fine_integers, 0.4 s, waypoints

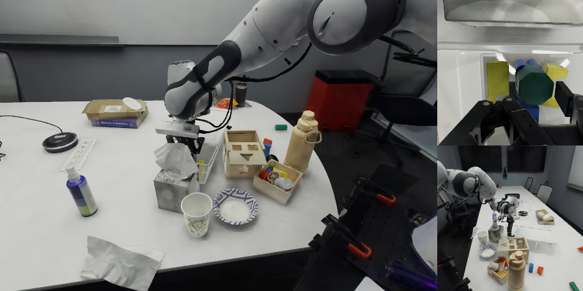R 713 117 88, -6 4 -100, 85 53 -2, 48. Camera 172 513 609, 57 -59 -57, -71 -71 3
71265,11739,8803,-14849,-26887,-193,4819

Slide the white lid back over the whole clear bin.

70535,11541,14562,-15212,-27315,143,8775
